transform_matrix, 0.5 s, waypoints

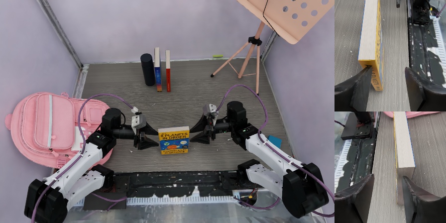R 155 -77 184, -4 99 -14, 98 1 -18, 42. L 145 73 186, 0 -98 -21, -99 -4 16, 45. Camera -188 6 964, 51 2 -86, -2 -100 -4
right matrix: 0.173 0.984 -0.038 0.155 0.143 0.013 0.990 -0.077 0.974 -0.176 -0.139 0.184; gripper: 0.042
left matrix: 0.165 -0.986 0.004 0.145 -0.208 -0.039 -0.977 0.073 0.964 0.161 -0.212 0.186; gripper: 0.045

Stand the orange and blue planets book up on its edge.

right matrix: 0.016 0.999 -0.035 0.133 0.150 0.032 0.988 -0.078 0.989 -0.021 -0.150 0.181; gripper: 0.043
left matrix: 0.014 -1.000 0.014 0.126 -0.233 -0.017 -0.972 0.071 0.972 0.010 -0.233 0.183; gripper: 0.044
